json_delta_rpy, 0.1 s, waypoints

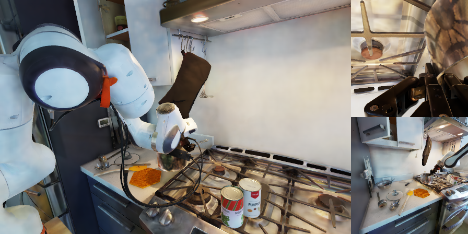R 641 -80 173, 58 21 -79, -16 98 14, 7. Camera -4 -560 562, 75 61 -25, 61 -78 -8

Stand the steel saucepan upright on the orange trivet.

{"arm": {"position": {"x": -3.3, "y": 49.9, "z": 21.8}, "rotation": {"roll": 0.4, "pitch": -2.8, "yaw": 13.0}, "grip": 0.00}}
